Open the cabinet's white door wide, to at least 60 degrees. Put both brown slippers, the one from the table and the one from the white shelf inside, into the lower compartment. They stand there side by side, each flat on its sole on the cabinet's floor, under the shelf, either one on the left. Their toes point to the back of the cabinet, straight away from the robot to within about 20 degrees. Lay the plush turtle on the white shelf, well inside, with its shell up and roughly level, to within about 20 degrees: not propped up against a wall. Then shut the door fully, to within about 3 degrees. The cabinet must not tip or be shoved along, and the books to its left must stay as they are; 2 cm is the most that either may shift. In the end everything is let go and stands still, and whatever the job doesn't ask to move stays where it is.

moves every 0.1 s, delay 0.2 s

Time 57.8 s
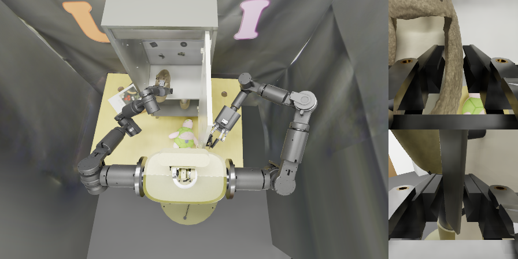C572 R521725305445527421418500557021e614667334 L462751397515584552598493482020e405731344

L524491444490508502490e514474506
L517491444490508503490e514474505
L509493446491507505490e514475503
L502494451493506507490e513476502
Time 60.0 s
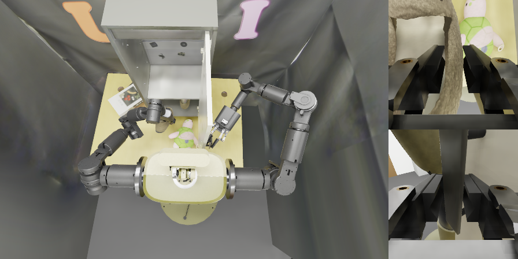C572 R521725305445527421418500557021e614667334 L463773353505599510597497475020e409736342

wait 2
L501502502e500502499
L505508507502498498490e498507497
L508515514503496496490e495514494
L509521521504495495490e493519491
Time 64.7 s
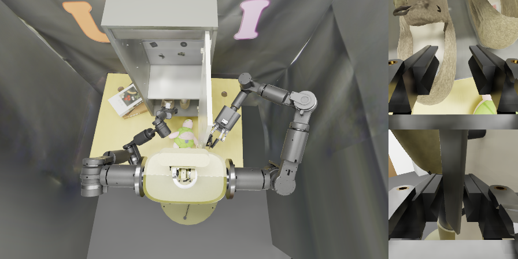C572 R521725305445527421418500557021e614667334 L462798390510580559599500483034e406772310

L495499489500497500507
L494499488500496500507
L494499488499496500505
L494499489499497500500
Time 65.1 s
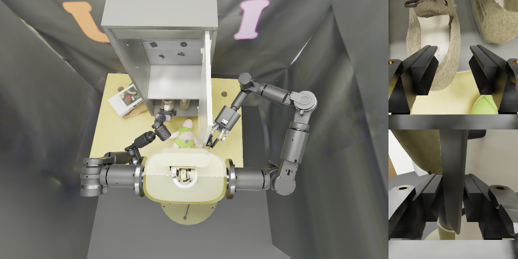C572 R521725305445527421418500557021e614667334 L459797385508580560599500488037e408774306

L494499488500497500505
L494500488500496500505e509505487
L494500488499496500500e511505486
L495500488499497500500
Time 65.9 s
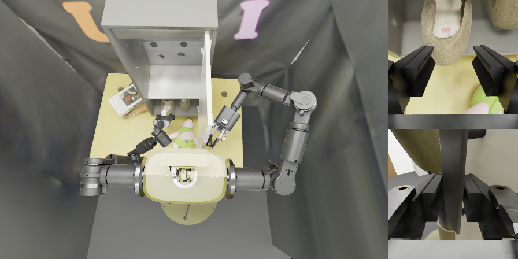C572 R521725305445527421418500557021e614667334 L455797375502580559600499498043e412777299

L498509496e503506482
L500513498501499500500
L500514499
L499513499501500500500
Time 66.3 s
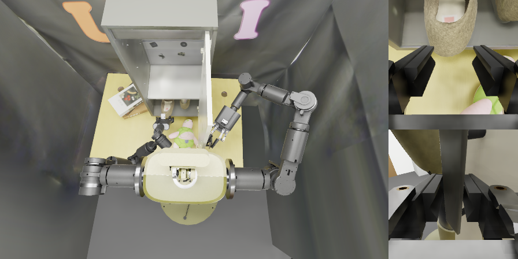C572 R521725305445527421418500557021e614667334 L454800372501580560600499500043e411779292

L499512502502500500500e498505484
L500513504503500500500e500505482
L500513504
L500510504502500500500
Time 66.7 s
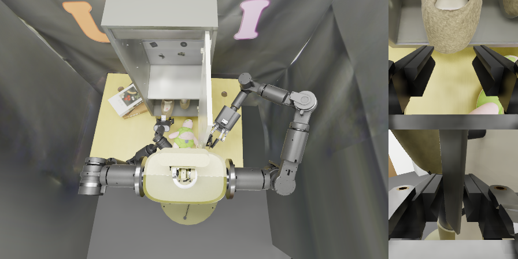C572 R521725305445527421418500557021e614667334 L453806373501578563600499500043e408781287

L500504508503500500500
L500501512503500501500e504500495
L500500514503500501500e505500496
L499500512
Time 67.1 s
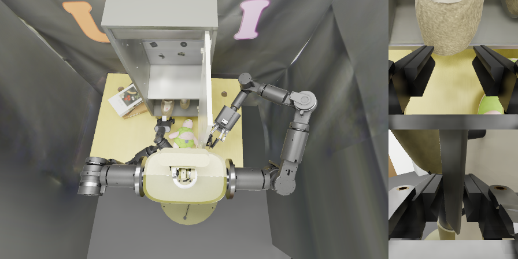C572 R521725305445527421418500557021e614667334 L453809376500576565600500500043e407782284

L500500513503500500500
L500500514504500500500
L499500514503500500500
L500500513502500500500
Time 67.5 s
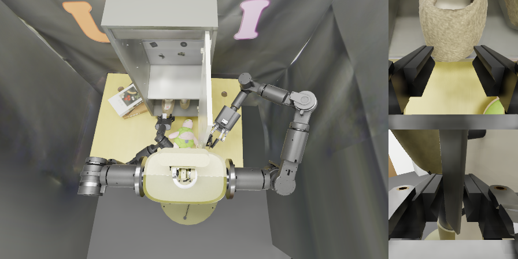C572 R521725305445527421418500557021e614667334 L454810381500573568600500500043e407782284

L500500513503500500500e501500499
L500500514503500500500e500500499
L500500515503500500500
L499500513503500500500
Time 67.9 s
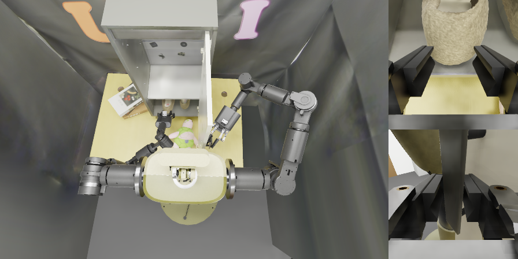C572 R521725305445527421418500557021e614667334 L453809388500569572600500500044e406782285

L499500513503500500500
L500500514503500500500
L500500514503500500500
L499500512503500500500
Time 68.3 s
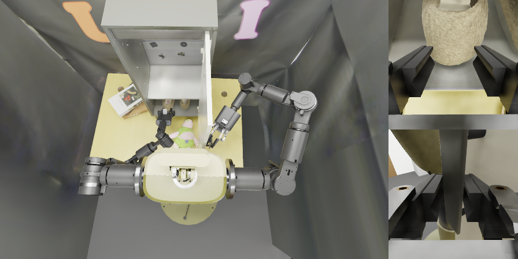C572 R521725305445527421418500557021e614667334 L453810393500567574600500500044e405782287

L499500507
L500497497499500500510
L500493490498500500510
L500493488498500500508
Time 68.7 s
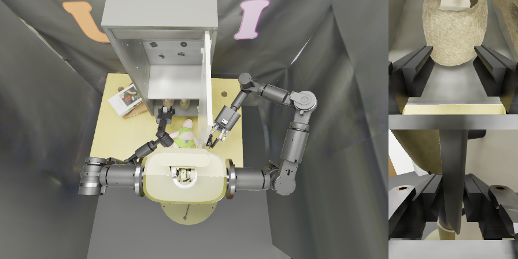C572 R521725305445527421418500557021e614667334 L453810396500565576600500500045e405782288

L501494489498500500500
L501494490498500500509
L501493489497500500509
L500493488497500500507
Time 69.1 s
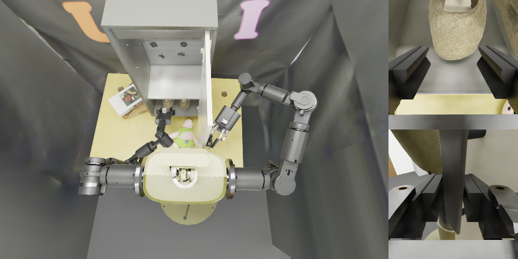C572 R521725305445527421418500557021e614667334 L453806392500567575600500501054e406781287

L500494489
L500497495
hold
hold
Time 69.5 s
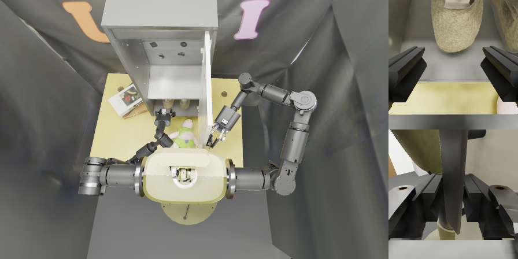C572 R521725305445527421418500557021e614667334 L453804388500569573600500500060e408781287

hold
L500502498498500500500e502500501
L500505496496502502500e503499502
L501509492494506504500e502499502
L501514487492509506500e502499502
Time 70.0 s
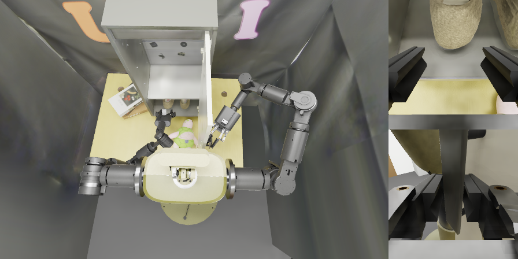C572 R521725305445527421418500557021e614667334 L453805387500570571600501499060e408781287

L502517483489511507500e504498503
L503517479487514508500e506498505
L505517476486517508500e505498505
L507517472486519507500e505498505
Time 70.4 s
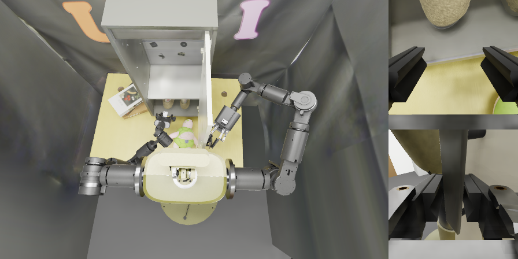C572 R521725305445527421418500557021e614667334 L454811380502580560598510483060e410781288

L509514469486521506500e505498504
L510512468486523505500e507497505
L511509467487524504500e506497505
L511505467488525503500e506497505
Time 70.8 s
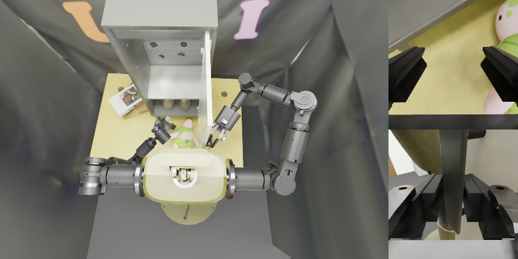C572 R521725305445527421418500557021e614667334 L456818368508591541586514451060e412780290

L510502469490524502500e506497504
L509500472491523500500e505498504
L508499475492521500500e504498504
L506498480494516499500e504498503
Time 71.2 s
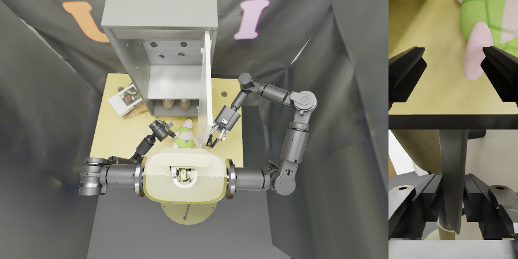C572 R521725305445527421418500557021e614667334 L460820354515597520560507421060e415779292

L504498485496512499500e502499501
L503498491498507500500e501499501
L501499497e500500500
hold
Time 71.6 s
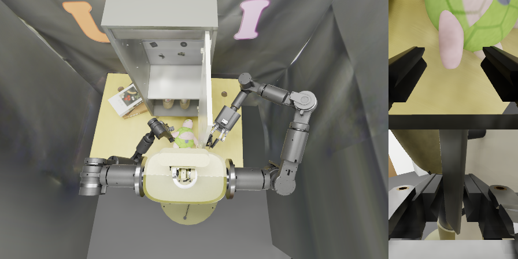C572 R521725305445527421418500557021e614667334 L463819346519598508541500409060e416778293

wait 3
L500506502501500498500
L500512503502500496500
L499514503502499495500e472507495
L500509502501499497500e474504503
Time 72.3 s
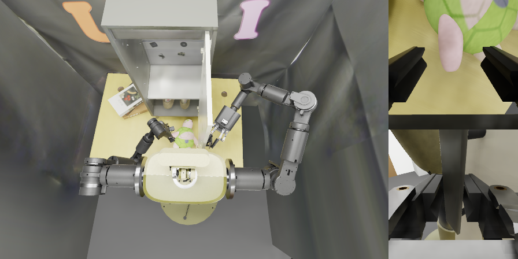C572 R521725305445527421418500557021e614667334 L463820346521597509540500408060e414778292

L500509502501501498500
L501512503
L501513503501500498500
L501508501e485501501
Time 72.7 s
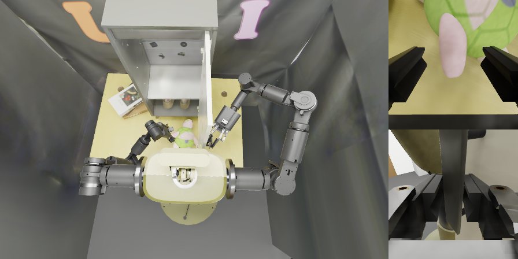C572 R521725305445527421418500557021e614667334 L463825348526596511540500408060e406780291

L502509501e485500505
L503512502
L504512502
L503508501
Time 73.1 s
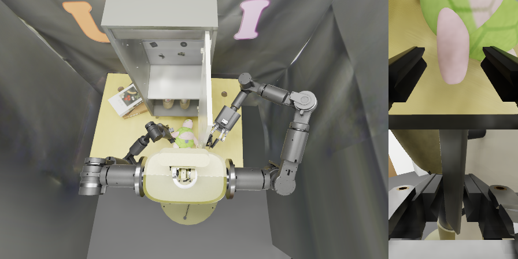C572 R521725305445527421418500557021e614667334 L464830348527596511540500408060e402781291

L501503500500500500460
L500501500500500500460e495499503
L500500500500500500460e495499503
L499500500500500500466
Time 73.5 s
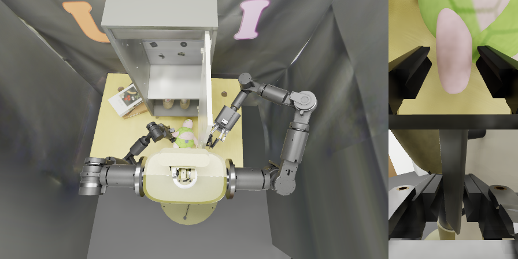C572 R521725305445527421418500557021e614667334 L465832349527596512540500408043e401781291

L500500500500499500469
L500500500500500500470
L500500500500500500470
L500500500500500500471
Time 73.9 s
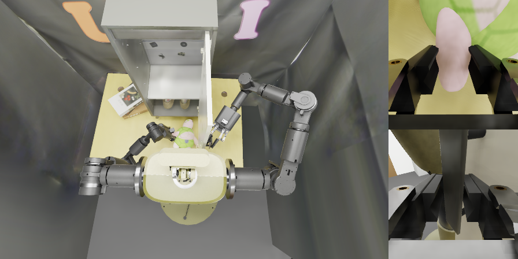C572 R521725305445527421418500557021e614667334 L465832349527595512540500408030e400781291

L495496501
L491492501500500501490
L490492500
L492491501499500503490
L493489501498500504490
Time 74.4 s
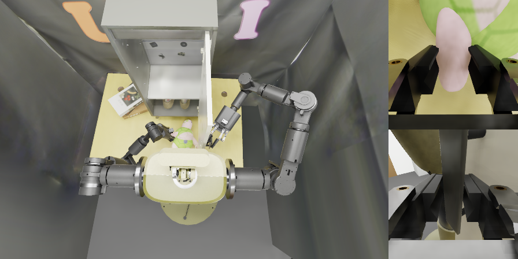C572 R521725305445527421418500557021e614667334 L463831348526596511540500408030e400781292

L494488501498500504490e502494517
L495488500498500504490e502493518
L493488501498500505490
L494489501498500505490
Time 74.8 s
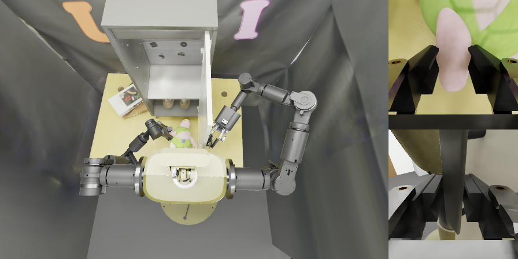C572 R521725305445527421418500557021e614667334 L459826348521597509541500409030e401779297

L498494500
L500498500
hold
hold
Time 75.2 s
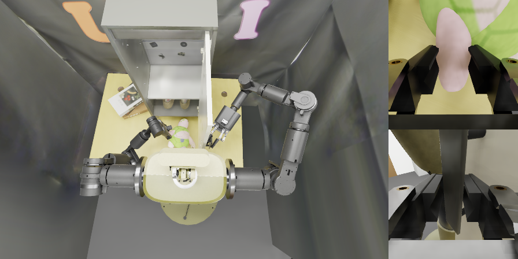C572 R521725305445527421418500557021e614667334 L457823349516599507540500409030e403777302

hold
L500499500e499499501
L501495500498500499490e498497506
L501489498496500498490e498494513
L501483498495500498490e496490520
L501479496493501499490e496486525
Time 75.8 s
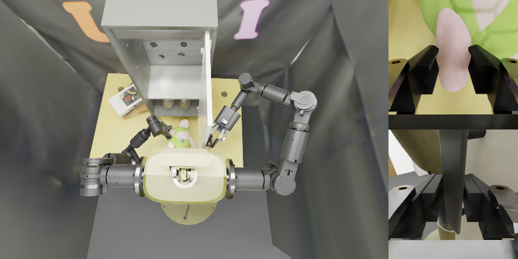C572 R521725305445527421418500557021e614667334 L458821348517598504540497408030e403775304

L499474495492502499490e496482529
L497468494492503499490e495480530
L495464492492503500490e495476531
L492461491492504500490e494474532
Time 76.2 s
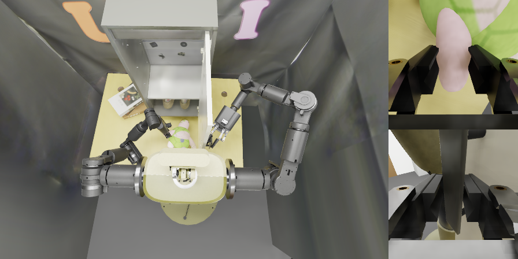C572 R521725305445527421418500557021e614667334 L458810345518598492538485409030e401768316

L488457491492505501490e494471531
L486456491493505502490e495469530
L484458491495506503490e495469527
L482460492496506503490e495470523
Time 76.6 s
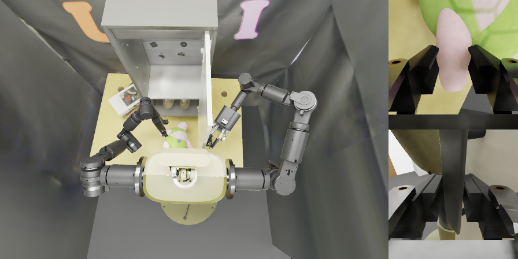C572 R521725305445527421418500557021e614667334 L454795342516597480534476409030e399758327

L481462493496505503490e495472520
L483467493497505503490e496474517
L486473494499505503490e497479513
L489480496499504502490e498484509
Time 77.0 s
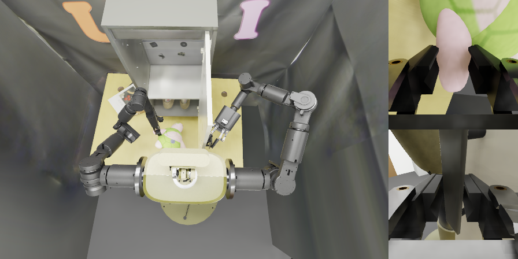C572 R521725305445527421418500557021e614667334 L446778338510596473528471409030e398746337

L493488498e498490505
L497495499e499496502
L499499500
hold
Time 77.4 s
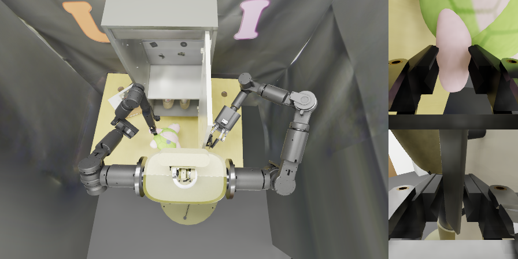C572 R521725305445527421418500557021e614667334 L442771337506596471525471408030e397740341

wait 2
L499491509503496500490e499492504
L499465532511485499490e496472513
L499435552518474496490e493449520
L498417556521470493490e491438520
